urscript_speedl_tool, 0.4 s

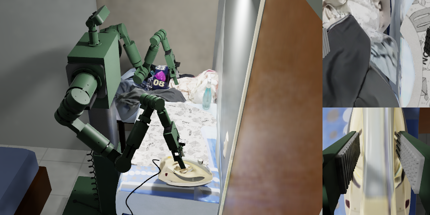R 103 1139 1203, 33 94 -5, -13 0 -99, 36. L 107 1152 1991, 30 95 -4, -11 -1 -99, 85. Camera 1283, 0 56 83, 100 0 0

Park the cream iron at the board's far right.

speedl(in_tool([0.010, -0.002, 0.020, 0.00, 0.00, -0.01]), a=5) # right
rq_move(255) # right
speedl(in_tool([0.000, 0.000, 0.000, 0.00, 0.00, 0.00]), a=5) # left
rq_move(0) # left
